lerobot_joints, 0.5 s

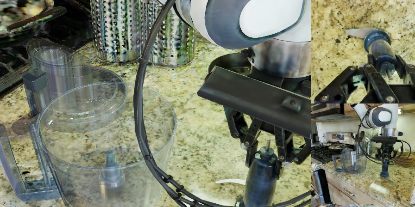R joints -10 15 -14 -122 5 136 -27, 521 -234 112, -1 -1 -100, 0 100 -1, 39. Camera 41 -391 573, 65 47 -59, 58 -81 0
{"j1.pos": -10.4, "j2.pos": 14.7, "j3.pos": -13.8, "j4.pos": -121.9, "j5.pos": 4.7, "j6.pos": 136.4, "j7.pos": -27.5, "grip.pos": 44}

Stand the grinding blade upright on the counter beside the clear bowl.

{"j1.pos": -11.4, "j2.pos": 13.8, "j3.pos": -12.9, "j4.pos": -123.2, "j5.pos": 5.2, "j6.pos": 137.4, "j7.pos": -27.9, "grip.pos": 0}
